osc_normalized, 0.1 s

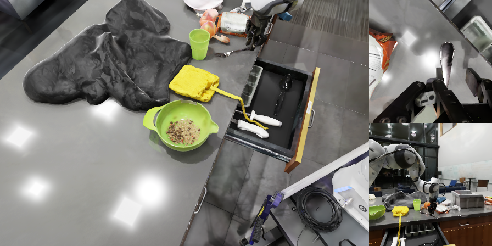R 676 -26 28, 0 11 -99, -99 13 2, 33. Camera 55 621 763, 46 -23 -86, -46 -89 -1

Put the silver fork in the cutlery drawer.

[0.000, 0.002, -0.013, 0.000, 0.000, 0.000, 0.22]
